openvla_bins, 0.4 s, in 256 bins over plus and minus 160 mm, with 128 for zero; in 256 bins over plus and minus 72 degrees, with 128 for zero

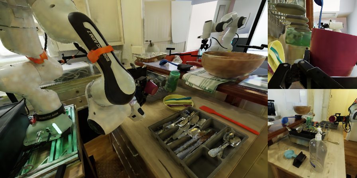R 76 -15 574, 55 -39 74, -3 -89 -45, 72. Camera 425, -6 -90 -44

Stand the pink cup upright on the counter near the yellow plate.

131 151 126 170 124 171 97
